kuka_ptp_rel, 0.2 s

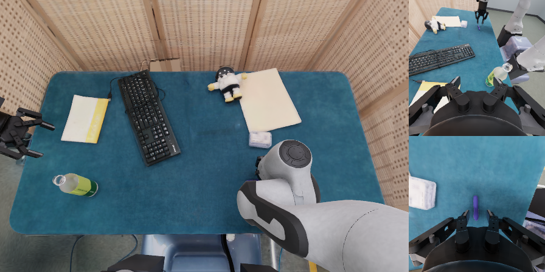R joints 5 4 4 -156 -1 160 43, 392 -185 66, -1 -1 -100, -98 -22 1, 43. L joints 39 21 5 -104 -27 89 94, 432 505 221, -8 -68 -73, -99 -2 13, 85. Camera 241 4 854, 36 3 -93, 8 -100 0

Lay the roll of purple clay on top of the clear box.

R: PTP_REL {A1 0.11, A2 1.15, A3 -0.11, A4 0.23, A5 -0.33, A6 0.92, A7 0.32}
L: PTP_REL {A1 -0.39, A2 -0.37, A3 0.07, A4 -0.13, A5 0.25, A6 0.66, A7 -1.07}
L: GRIP(85.0)
